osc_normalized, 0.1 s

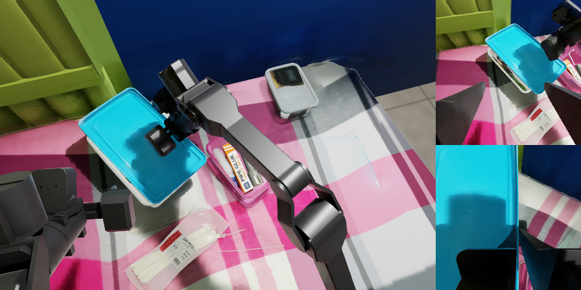R 502 9 129, 37 31 -88, 50 -86 -9, 3. L 341 187 269, 66 -14 -74, -21 -98 0, 85. Camera 149 7 771, 40 -12 -91, -28 -96 0

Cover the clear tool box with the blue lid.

[0.017, 0.035, -0.041, -0.007, 0.016, 0.003, 1.00, 0.000, 0.000, 0.000, 0.000, 0.000, 0.000, -0.97]
